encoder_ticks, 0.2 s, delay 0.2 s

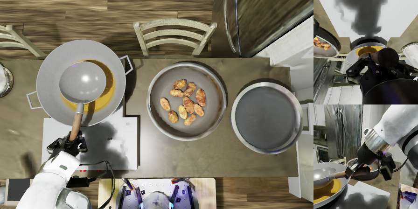R joints 7 -33 33 -144 -4 145 43, 413 306 281, 57 5 -82, -3 100 3, 31. Camera 454 -13 1011, 10 1 -99, -1 -100 -1
2127,1668,2429,406,2001,3702,2536,31

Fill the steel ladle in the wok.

2143,1707,2401,395,1989,3731,2477,0
